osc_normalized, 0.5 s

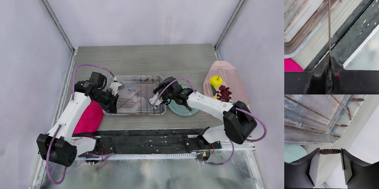R 319 -95 115, 53 44 -73, 57 46 69, 42. L 171 174 172, 4 -55 -83, -70 -62 37, 2. Camera -154 37 941, 47 -1 -88, -5 -100 -1

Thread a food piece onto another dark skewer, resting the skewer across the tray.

[0.000, 0.000, -0.004, 0.009, -0.007, -0.004, 0.07, 0.001, -0.004, -0.001, -0.003, -0.004, -0.002, 1.00]
